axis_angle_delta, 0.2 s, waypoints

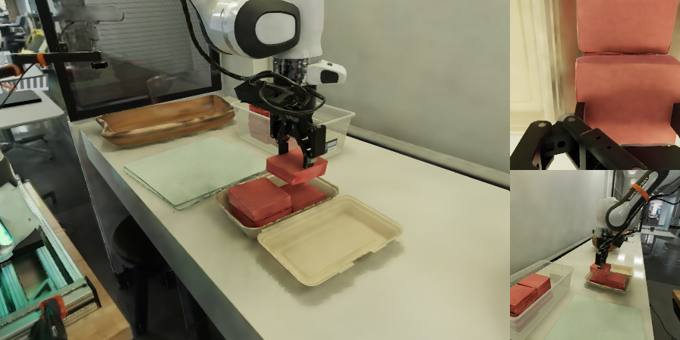R 504 -253 95, -1 0 -100, 15 99 -1, 77. Camera 25 -689 409, 58 68 -45, 75 -66 -5

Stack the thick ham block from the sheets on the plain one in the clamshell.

position: 0.4 -0.1 -2.9; rotation: 0.42 -0.51 -0.75 0.8; gripper: 3.8
